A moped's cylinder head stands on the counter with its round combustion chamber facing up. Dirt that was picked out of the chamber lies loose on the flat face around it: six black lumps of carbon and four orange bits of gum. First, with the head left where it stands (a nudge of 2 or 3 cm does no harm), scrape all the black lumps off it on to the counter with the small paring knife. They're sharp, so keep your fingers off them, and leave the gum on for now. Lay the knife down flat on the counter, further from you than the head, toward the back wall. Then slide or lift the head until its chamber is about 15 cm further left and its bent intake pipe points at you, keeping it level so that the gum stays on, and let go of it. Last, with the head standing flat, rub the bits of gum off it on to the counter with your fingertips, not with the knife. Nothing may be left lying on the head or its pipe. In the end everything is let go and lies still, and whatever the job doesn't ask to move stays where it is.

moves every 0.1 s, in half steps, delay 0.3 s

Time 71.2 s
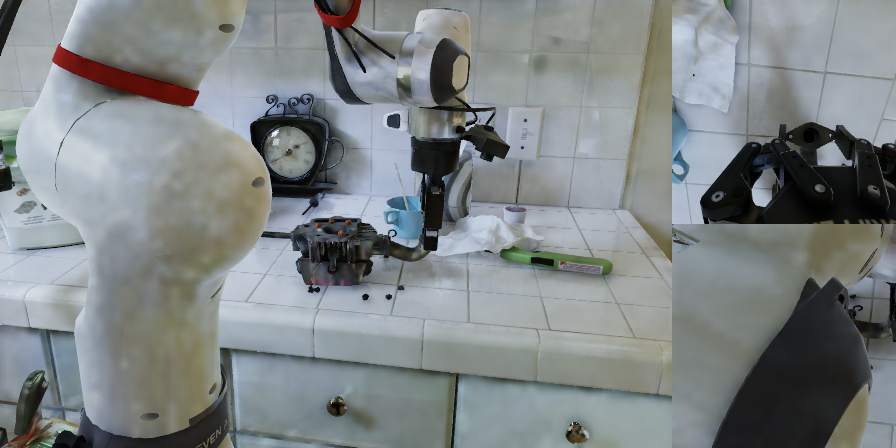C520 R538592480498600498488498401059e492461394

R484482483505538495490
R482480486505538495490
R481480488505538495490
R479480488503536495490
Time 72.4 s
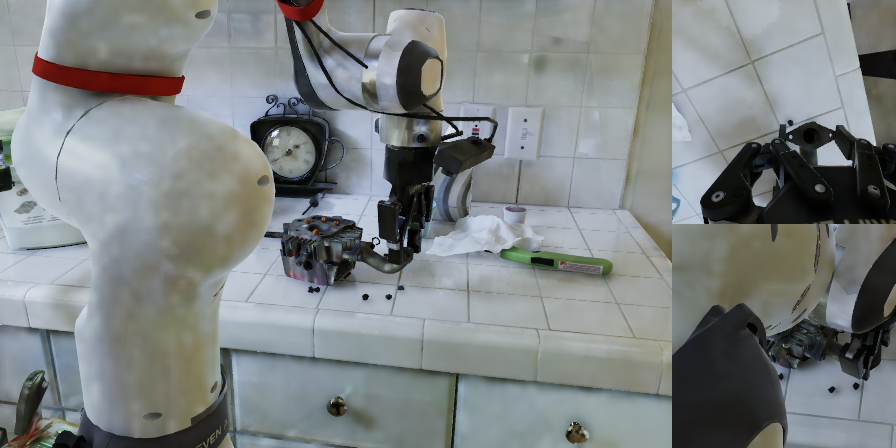C520 R526592466498600498445497416059e482454386

R473480500505532495490
R474480502503532495490
R472480502503532495490
R472480504505530497490
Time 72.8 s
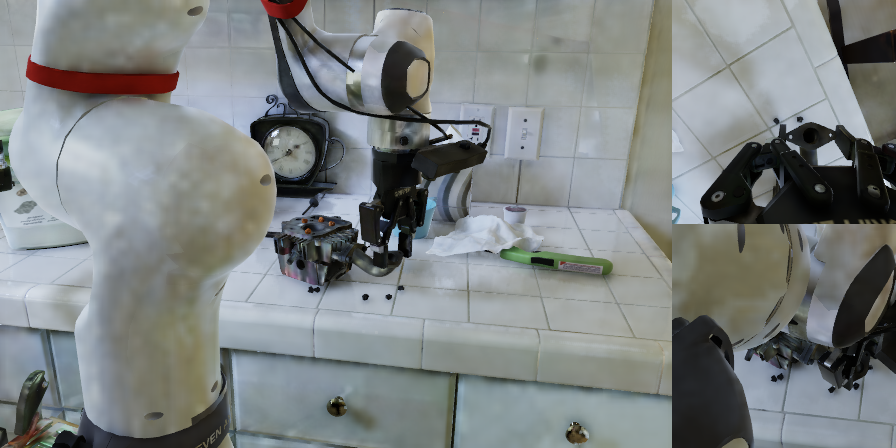C520 R521592463498600498434497425059e479452383

R470482505505530497490
R471482507505530495490
R469480507505530495490
R467480510505530495490
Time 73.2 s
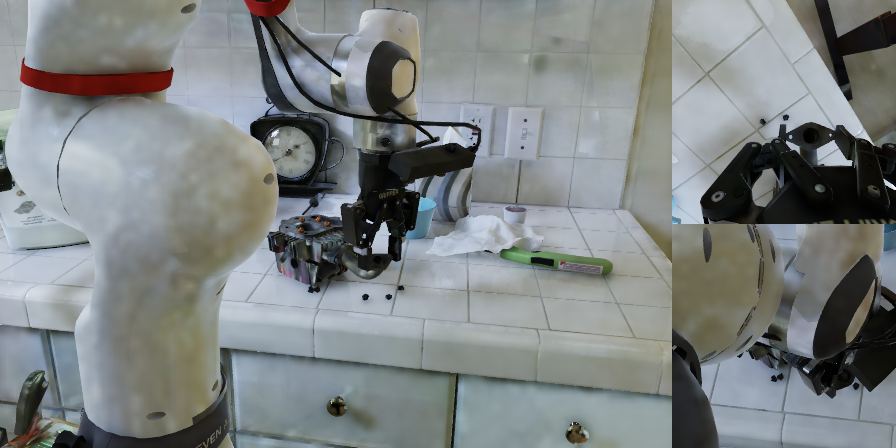C520 R516592459498600498425497434059e476451381

R467480510505530497490
R466480512505528497490
R466480512505528497490
R466480514505526495490
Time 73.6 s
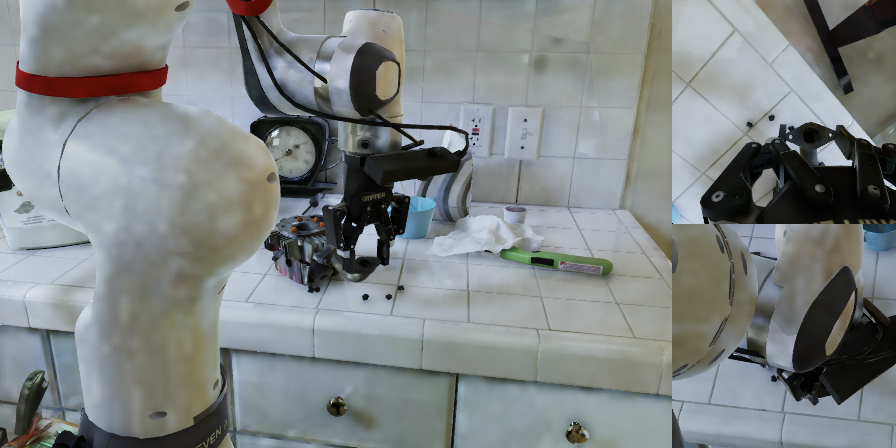C520 R511592457498600498417497444059e473450378

R464480514505526495490
R463480517505526497490
R461480517505526497490
R459480520505524497490
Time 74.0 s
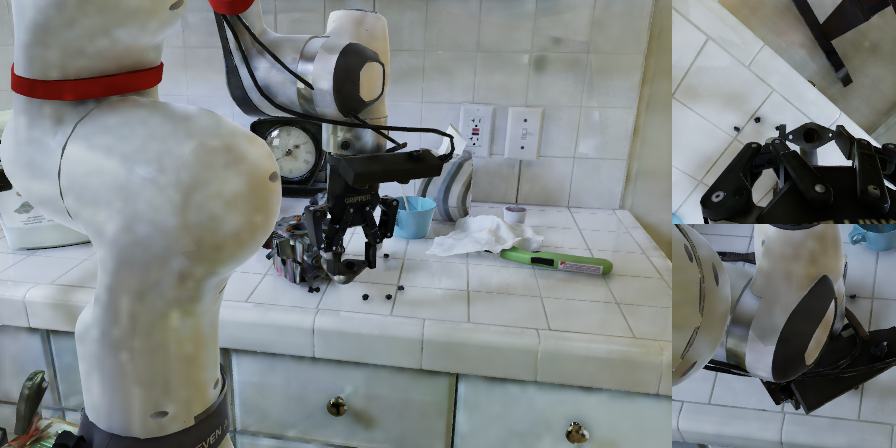C520 R506592455498600498411497454059e470449376

R459480520505522497490
R460480522505522497490
R458480522505522497490
R458480522505522497490
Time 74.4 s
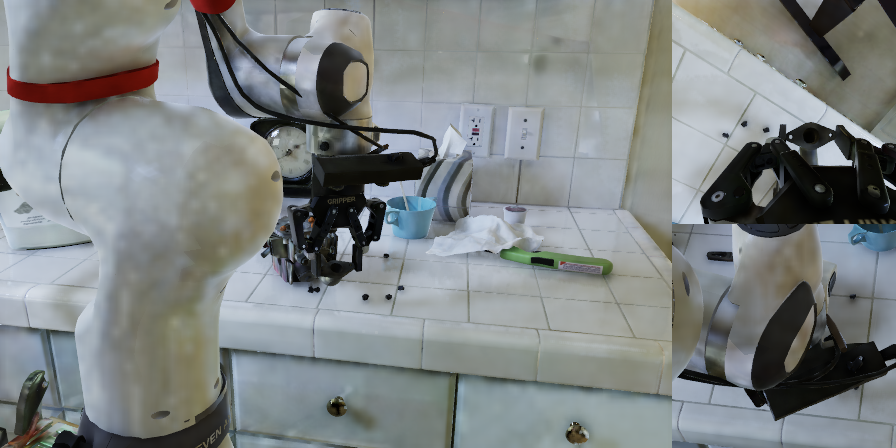C520 R500592453498600497407498464059e467449374

R456480522505522497490
R456480522505520497490
R456482522505520497490
R454482523505518497490
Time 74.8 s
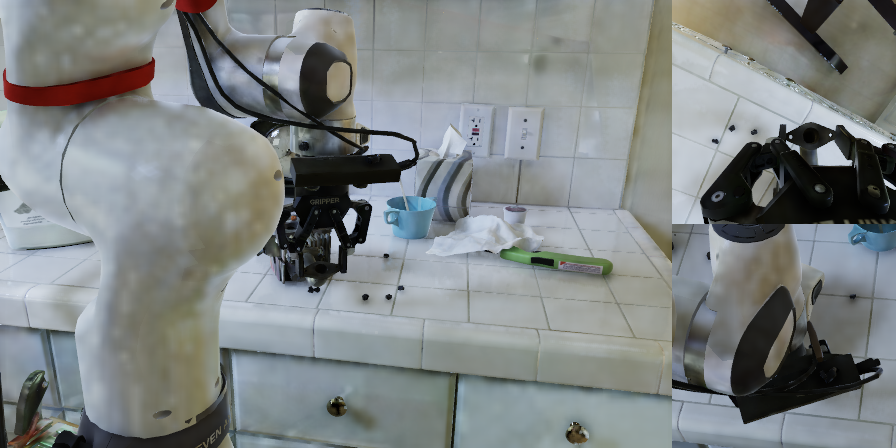C520 R495592452498600497403498474059e465448372

R454482523505518497490
R452480523505518497490
R452480525505516497490
R452480525505516497490
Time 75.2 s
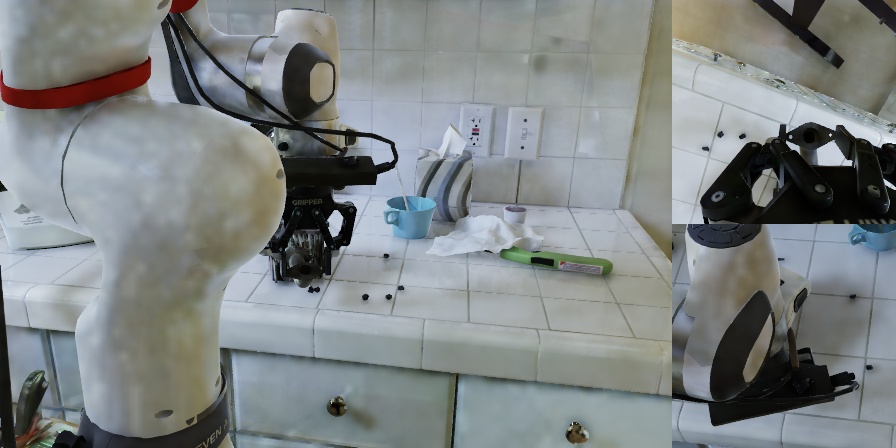C520 R489592451498600497401498484059e462448370

R450480526505514497490
R450482524505514497490
R450482524505514497490
R450482524505512497490
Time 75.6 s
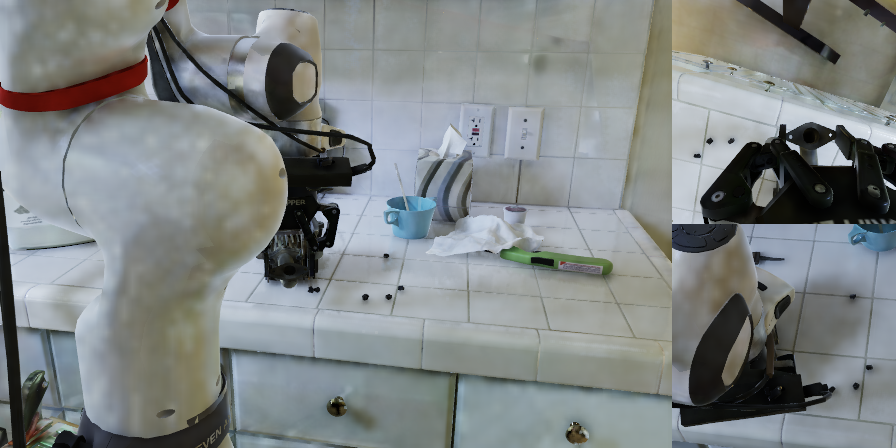C520 R483592451499600498400498493059e460448369

R450480524505510497490
R452480523505508497490
R454480523506508499490
R456482522506506499490
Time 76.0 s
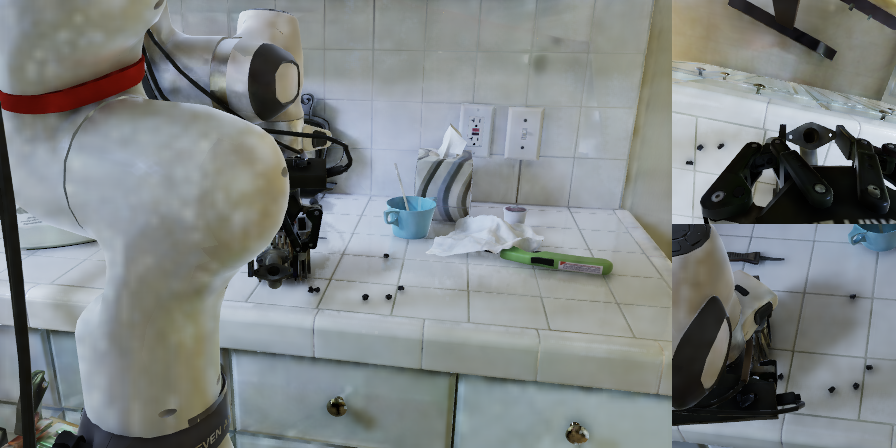C520 R478592450499600498400499500059e458448367

R458482522504504499490
R466482522
R472488523
R476494522
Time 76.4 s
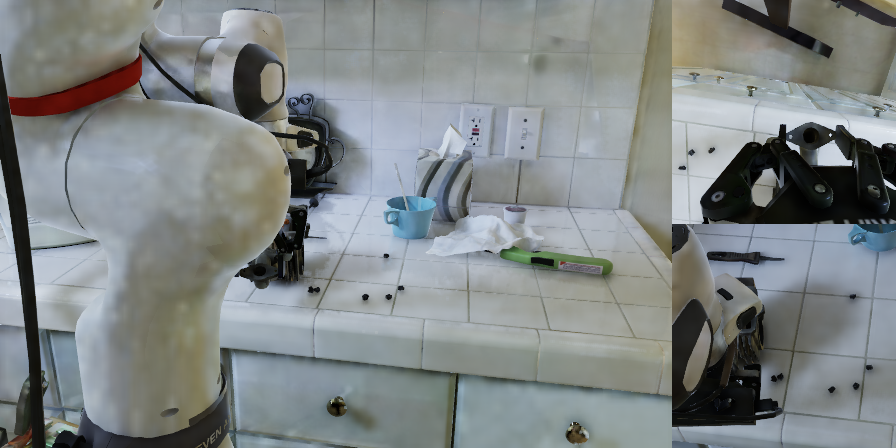C520 R473592450499600498400499504059e457448366

R479496523
R479502523
R479506523
R479508525
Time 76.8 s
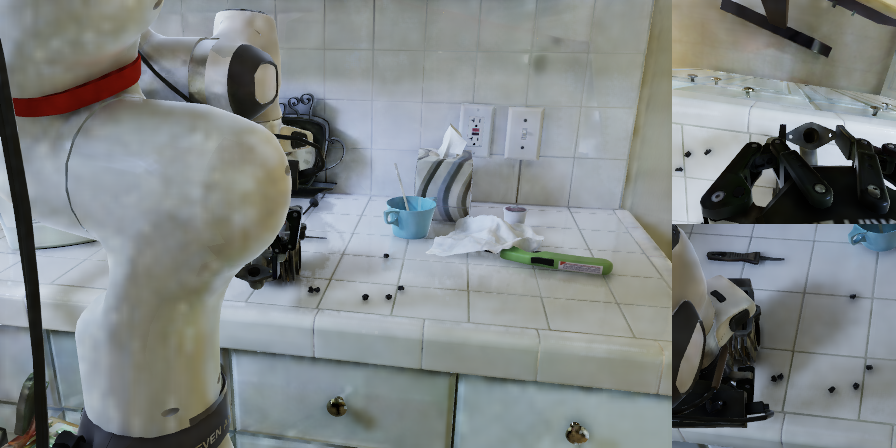C520 R472592450499600498400500505059e456448366

R481506525
R482502527
R482500527
R482498527
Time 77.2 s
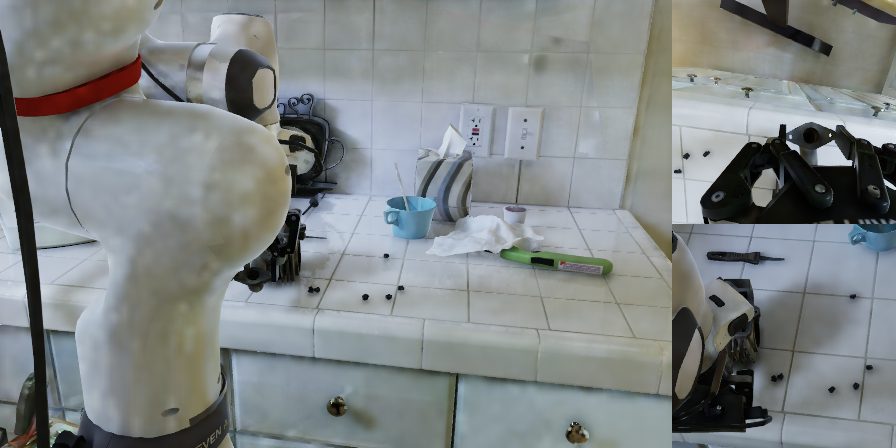C520 R471593450500600499400500506059e456448366

R482498527502500500524
R482498527502500500524
R483498526502498500524
R487498525502500500517
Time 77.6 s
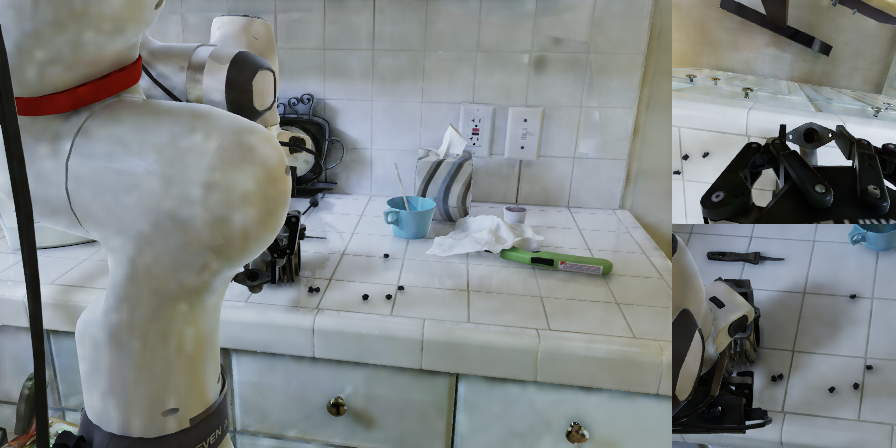C520 R471593449500600499400500506059e457448367

R495496522500500500508
R501496514
R504498507
R504498501
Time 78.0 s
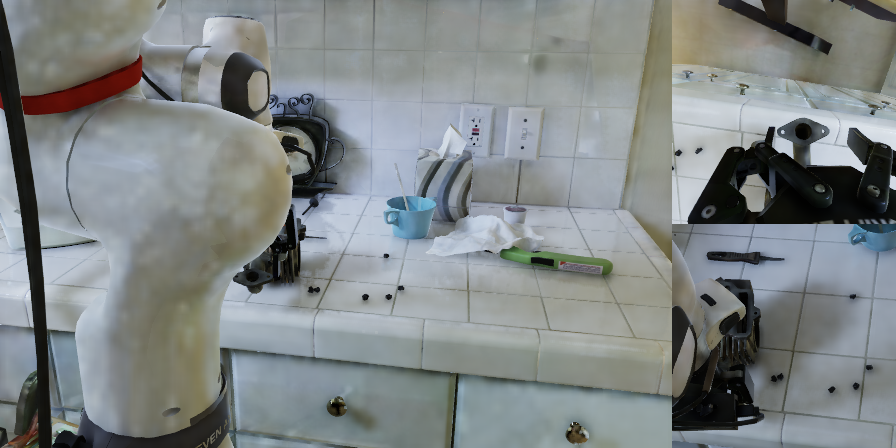C520 R469594451500600500400500505083e457448368

R505498497
R507498494
R507498494
R505498495
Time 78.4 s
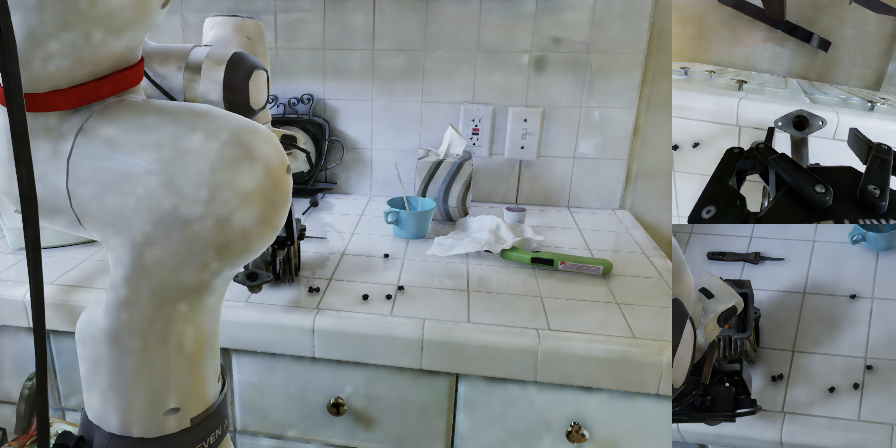C520 R468593454500600500400500505083e458448369

R503498495
R501498496
R501498496
hold
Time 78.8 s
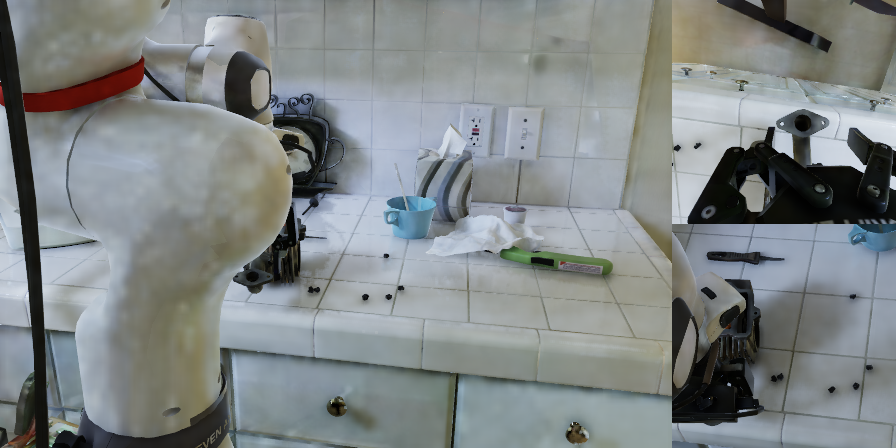C520 R469593453500600500400500505083e458448369

hold
hold
hold
hold
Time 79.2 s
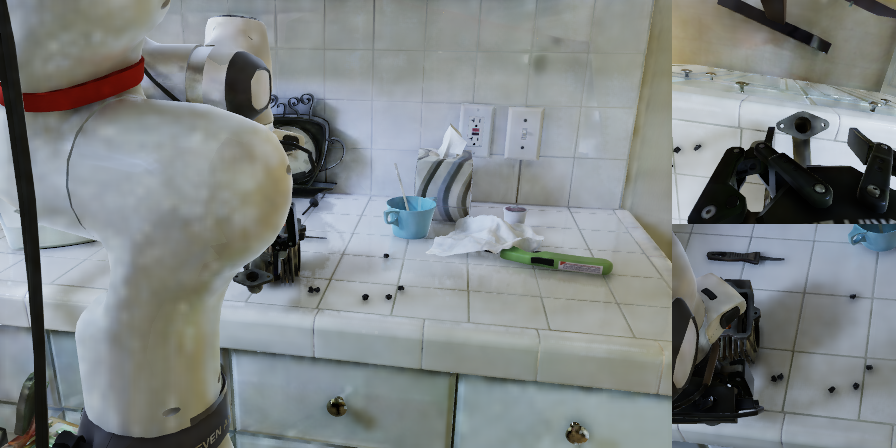C520 R469593453500600499400500505083e458448368

R502456500
R502416500
R497392521504500499491
R487382542506500501491
R476418565509500502476
R469456581507502505482
R468492583506504507486
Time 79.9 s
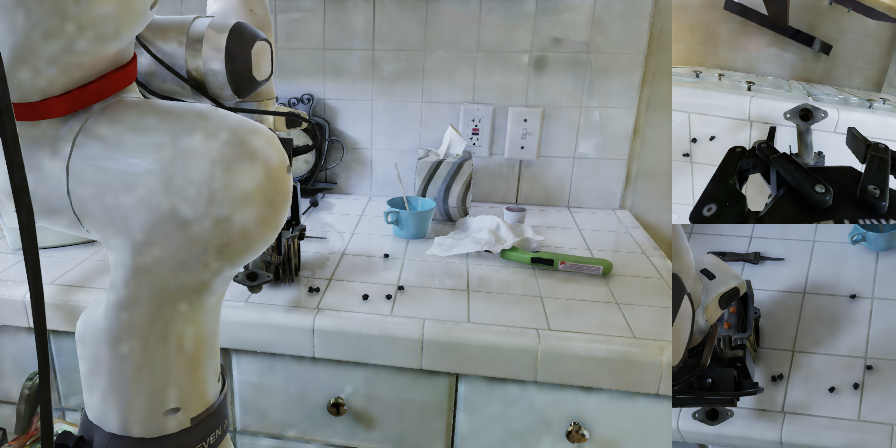C520 R471584454502600498400502506077e455448363

R467512590501504506477
R467520600501504506483
R470522603503504505485
R472522611505504505476
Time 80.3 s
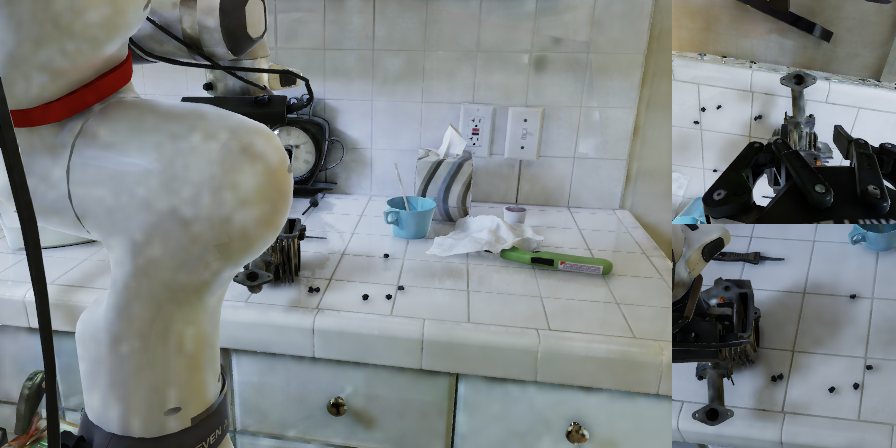C520 R469573464502600504400502506054e453448360

R473522613505504505482
R471522607505504505485
R472522584505504505494
R474522576506504507482
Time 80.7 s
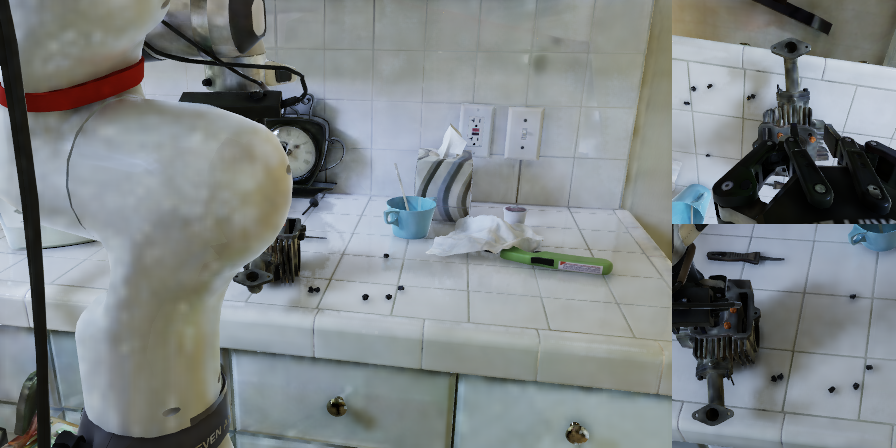C520 R467573476503600504400503506030e458448370

R474522567505504505482
R475518563505504505485
R474518557505504505494
R474518549505502505500
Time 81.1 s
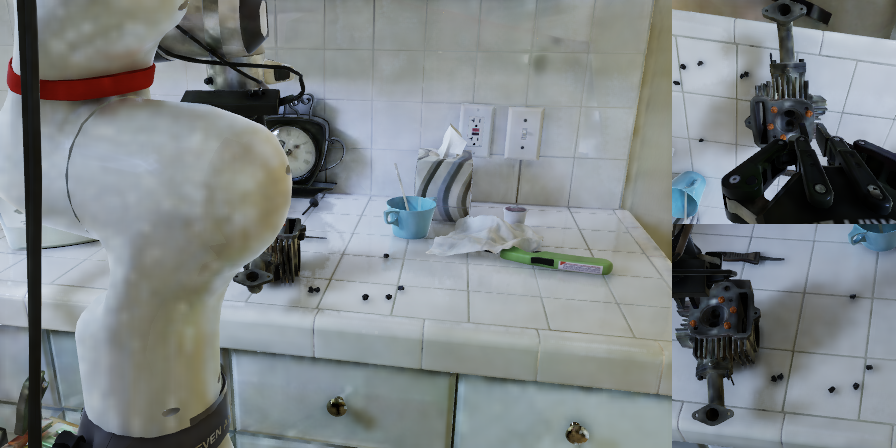C520 R465574486503600505400502507012e463450379

R475518543505502505500
R474518541503502505500
R474518539503502505498
R474518539503502505498
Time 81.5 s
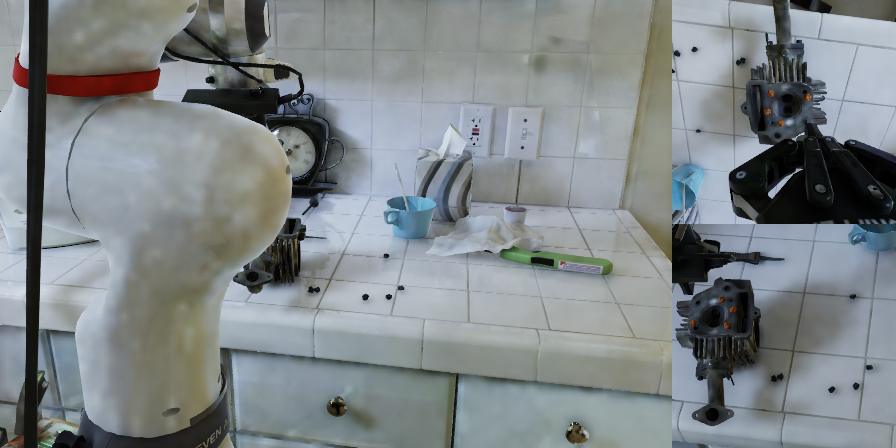C520 R465574492503600507400502508001e466451384

R473520533503502505498
R473520527
R474518520
R475518518
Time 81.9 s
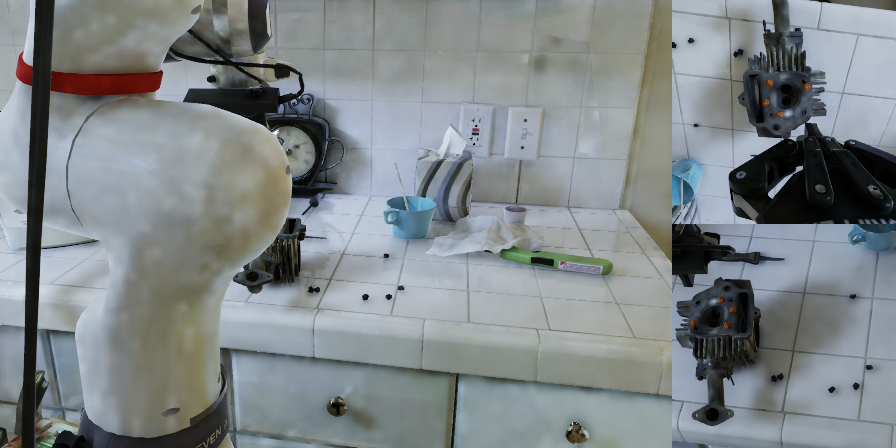C520 R465574495503600507400502509001e467452386

R475516516
R479514515
R486512511
R494506508
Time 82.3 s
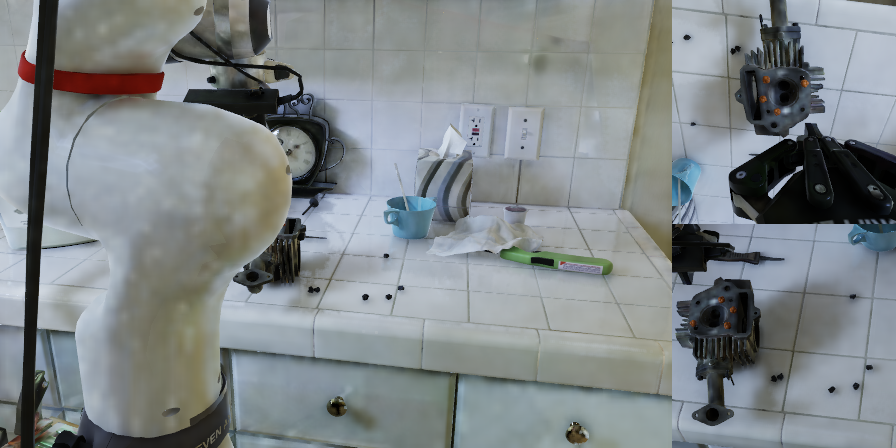C520 R464574497502600507400501509001e468452388

hold
hold
R502496498
R502498498
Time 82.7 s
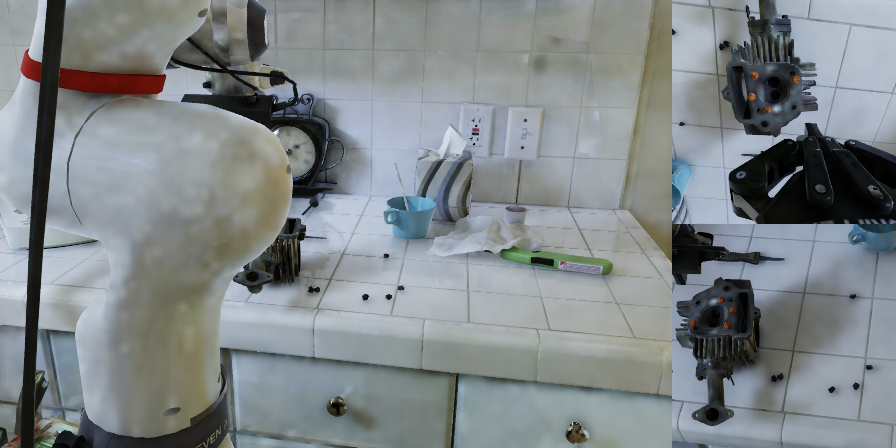C520 R461576498500600508400500510002e469453390

R501498496
R501498496
R501498496
R501498496
R501498496
R501498496
R501498496
R501498496
R501498496
R501498496
R501500496
R501502496
R501502496
R501502496
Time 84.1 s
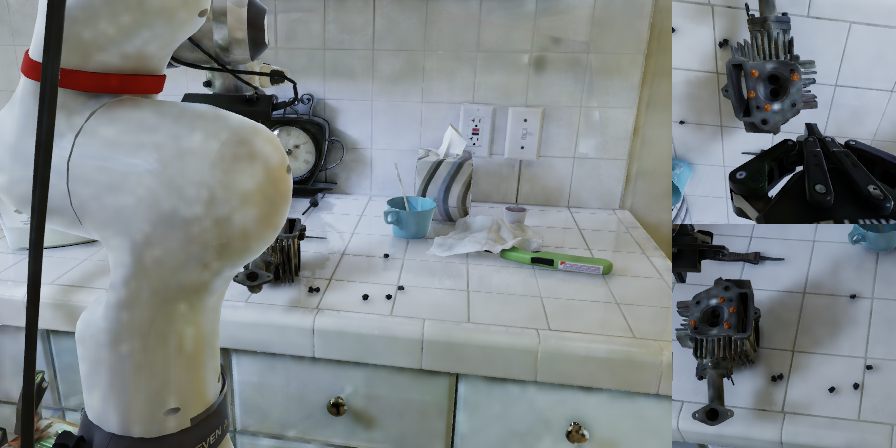C520 R461576499500600509400500510002e469453390

hold
hold
hold
hold
hold
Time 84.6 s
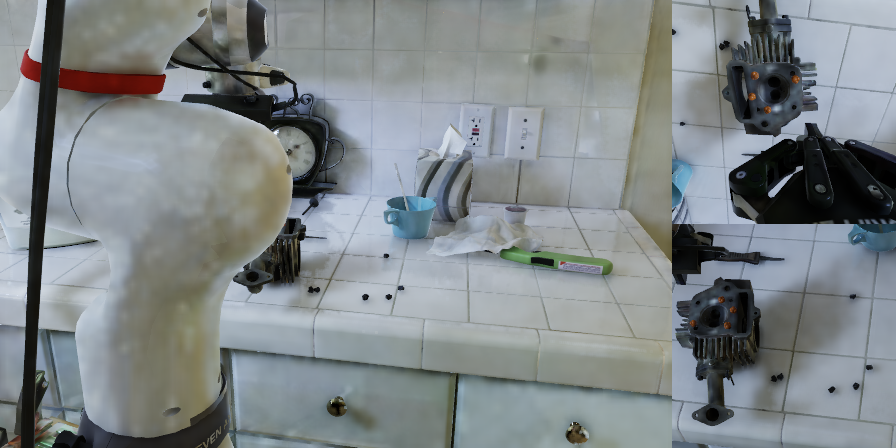C520 R461576498501600508400500509002e468453389

R515508476496502491498
R532516450489506480498
R534518443487506478498
R540520431484508475498
R544518424484510473498
R540514433486508476498
R525516455490506484498
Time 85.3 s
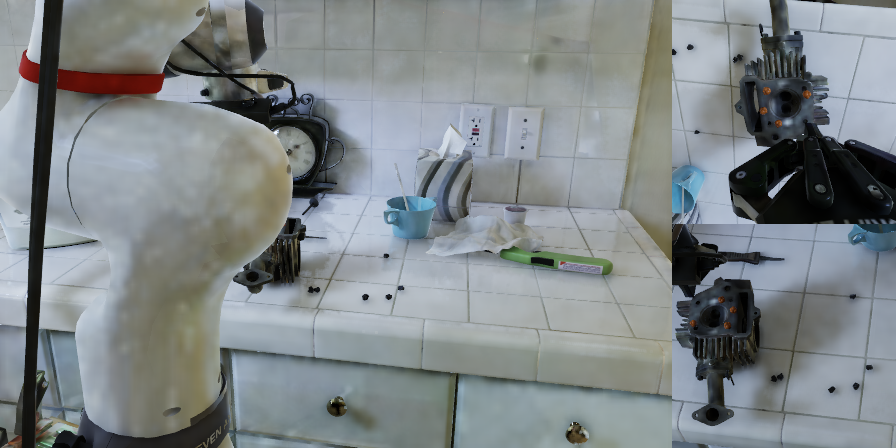C520 R465579492509600504401508511002e468452388

R513518475494504491498
R506516488497502495498
R503514495
R500512500
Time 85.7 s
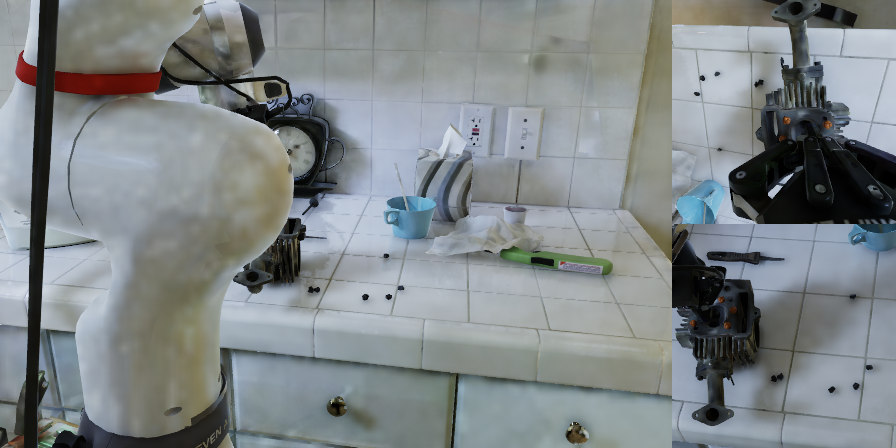C520 R470582484519598498403519514002e467452386

R498510502
R499508504
R499508504
R499510506
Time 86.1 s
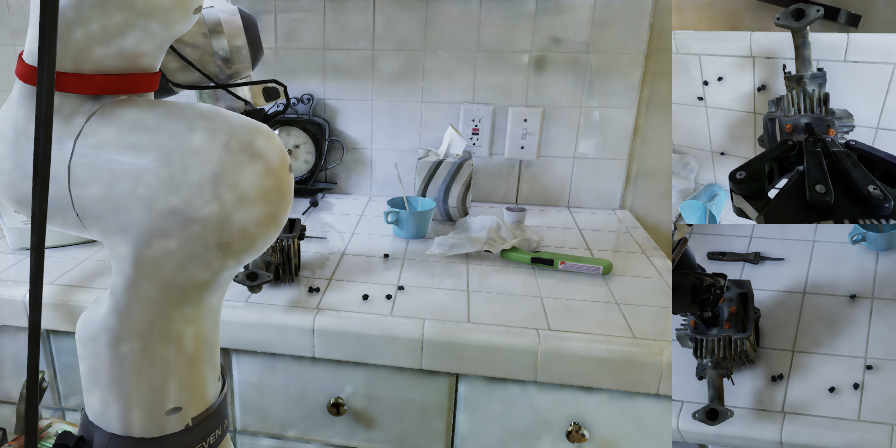C520 R470583482521598498403521514002e467452386

R497514505
R487512507
R477510509
R464504514
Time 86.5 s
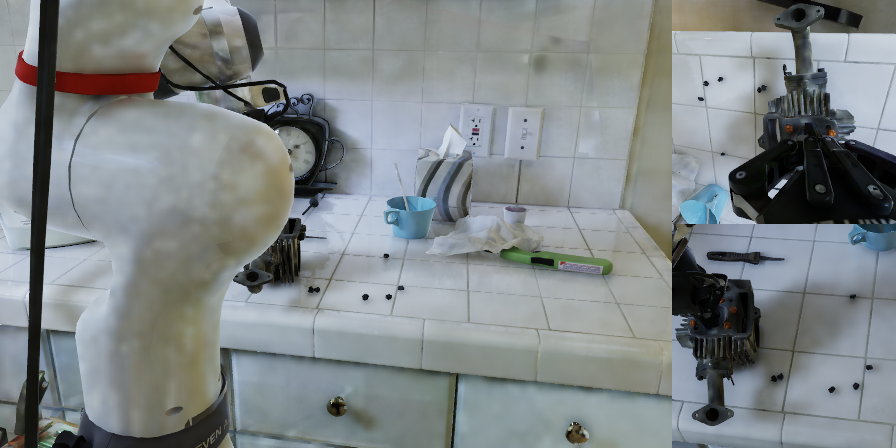C520 R470584482521598497403521514002e467452387

R455502519
R449504520
R447508518
R447510518
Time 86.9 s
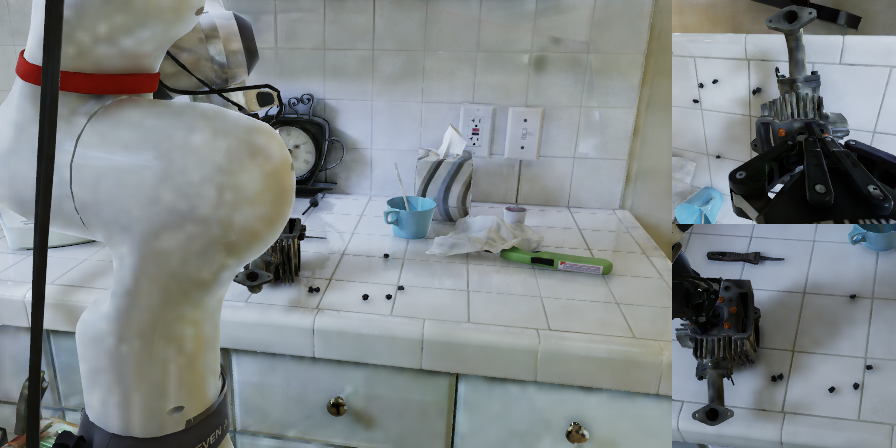C520 R467585482521598497403521514001e467452388

R446512516
R469494515500500516498
R490478510501500533498
R509468510505508540498
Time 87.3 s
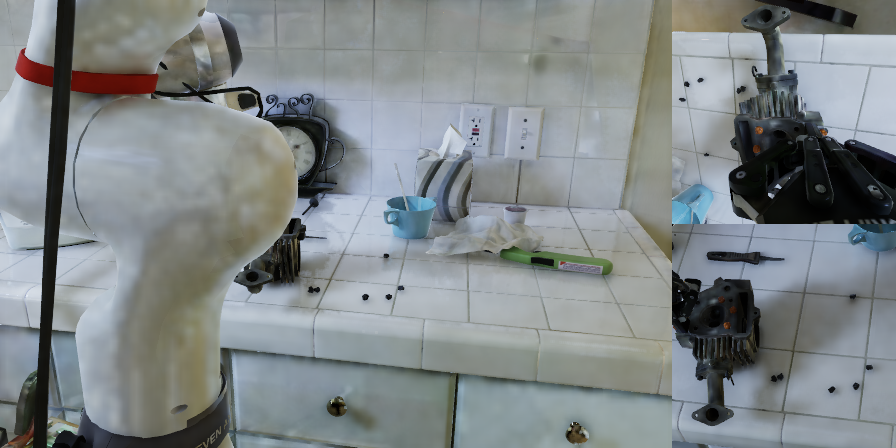C520 R460586483521598498403521514002e466453389

R525462511509516541498
R530468505511526530498
R527478500511534522498
R524488497512540516498
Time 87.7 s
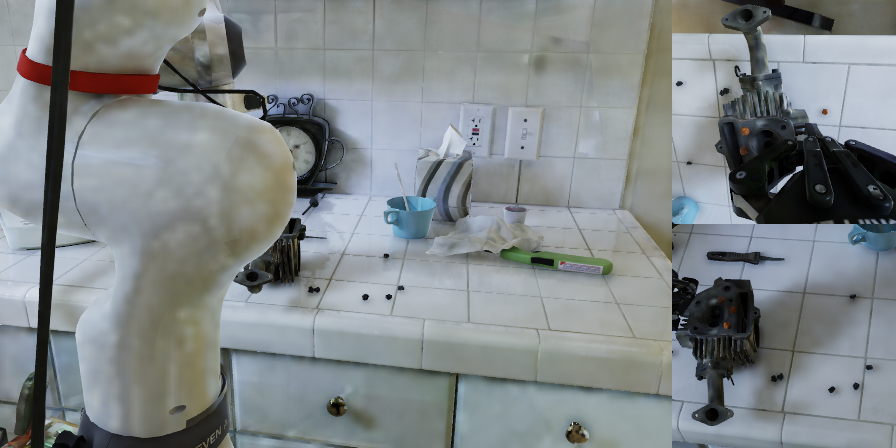C520 R458585485508600498402508518002e466453389

R524492497511544512498
R526494496511548512498
R528492498511550512498
R528490498511552512498
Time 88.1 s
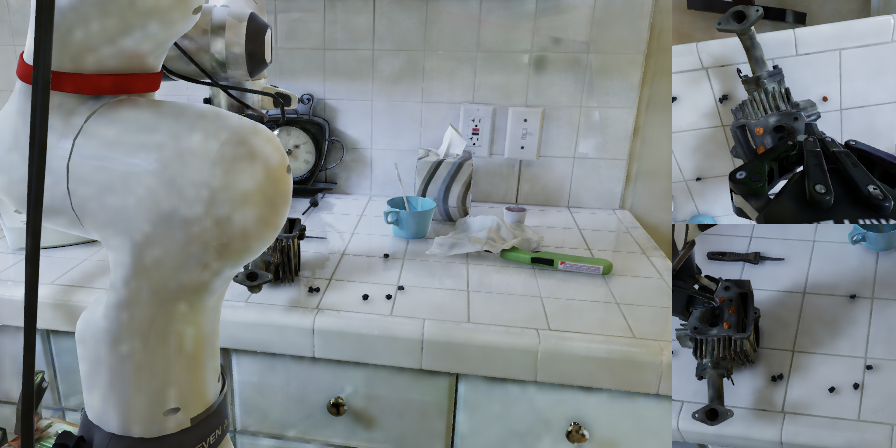C520 R462583486496600502407496535002e467452386

R531488499509552510498
R531488499509552510498
R529488500510552510498
R529488500511552512498
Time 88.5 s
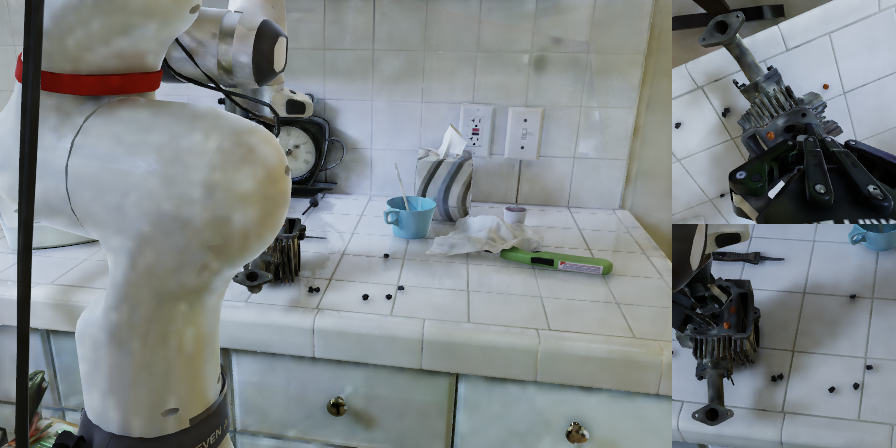C520 R466583487492599507418489557002e467451385

R530488497511552512498
R523496495508538508498
R517506492505522503498
R508512492502512502498
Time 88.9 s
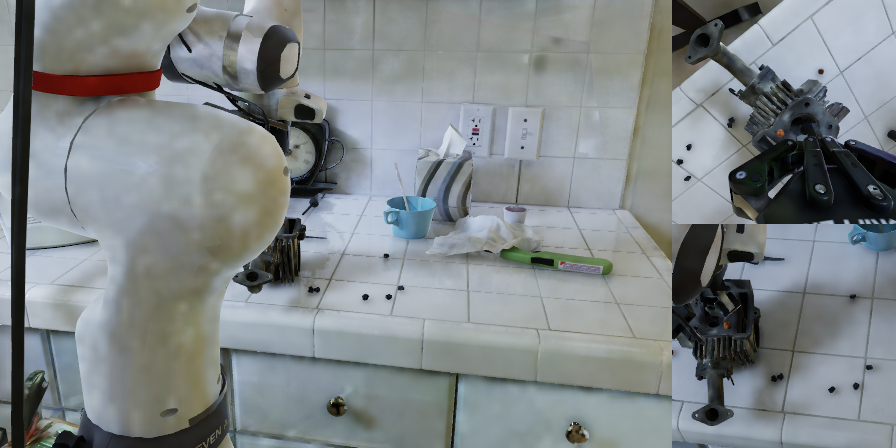C520 R470582487489599513436483575002e467451383

R505516493502508502498
R510508490
R513502485
R519498477
